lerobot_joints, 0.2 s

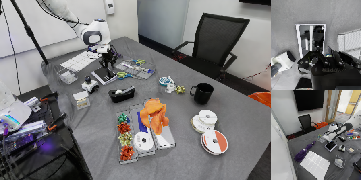R joints 29 40 -17 -112 21 149 83, 599 128 41, 1 0 -100, 100 5 1, 42. Camera 262 -714 603, 41 62 -67, 81 -59 -5
{"j1.pos": 29.3, "j2.pos": 39.6, "j3.pos": -16.9, "j4.pos": -111.6, "j5.pos": 21.2, "j6.pos": 149.2, "j7.pos": 83.5, "grip.pos": 48}

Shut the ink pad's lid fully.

{"j1.pos": 28.7, "j2.pos": 42.4, "j3.pos": -16.4, "j4.pos": -109.2, "j5.pos": 21.3, "j6.pos": 149.0, "j7.pos": 83.3, "grip.pos": 47}
